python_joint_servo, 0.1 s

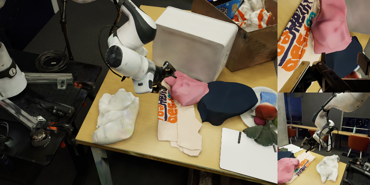R joints 40 41 -39 -106 101 135 -25, 724 146 173, 48 53 -70, 45 53 71, 60. Camera 798 -571 866, -19 66 -73, 96 28 0
arm.servo_j([0.701, 0.712, -0.679, -1.845, 1.754, 2.354, -0.437])
arm.gripper.move(0.060)

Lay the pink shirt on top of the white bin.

arm.servo_j([0.679, 0.762, -0.653, -1.807, 1.758, 2.344, -0.427])
